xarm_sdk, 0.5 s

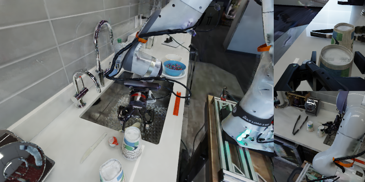R 420 279 281, -27 94 -23, 96 27 -1, 71. Camera 321 553 692, 27 -75 -61, -92 -38 6
arm.set_servo_cartesian([420.2, 279.0, 281.2, -177.0, -76.6, 102.7])
arm.set_gripper_position(681)

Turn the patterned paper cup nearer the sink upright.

arm.set_servo_cartesian([422.8, 296.2, 269.0, -179.8, -76.3, 103.8])
arm.set_gripper_position(679)
